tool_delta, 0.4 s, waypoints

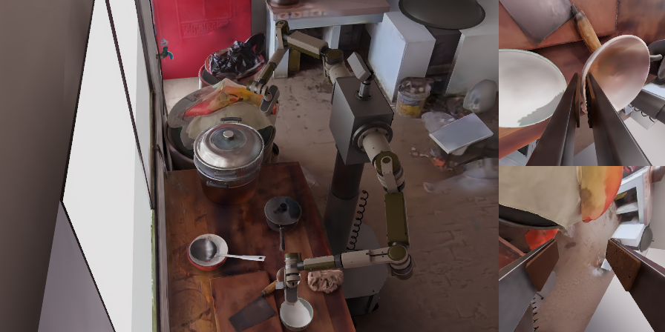R 130 1616 2112, 18 79 58, 44 -60 67, 59. L 165 1776 1088, 2 90 43, 0 -43 91, 6. Camera 1932, 0 70 72, 100 0 0

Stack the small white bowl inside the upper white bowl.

R500500500500500500501 L462382461512510484495
